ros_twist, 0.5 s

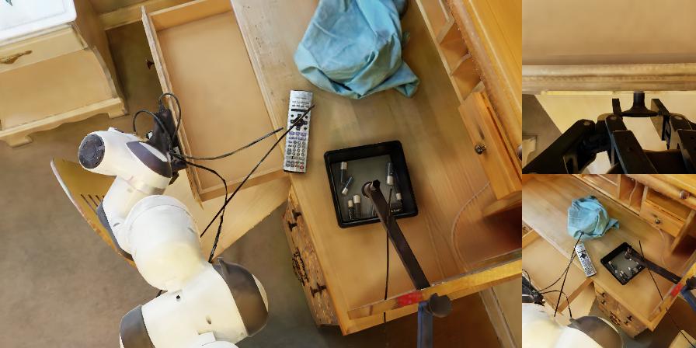R 730 37 -103, 12 -37 -92, -99 -5 -11, 33. Camera 290 -54 1265, 24 -7 -97, -28 -96 0

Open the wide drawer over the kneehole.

twist: {linear: {x: 0.001, y: 0.006, z: 0.010}, angular: {x: 0.00, y: 0.00, z: 0.00}}
gripper: {position: 0.064}
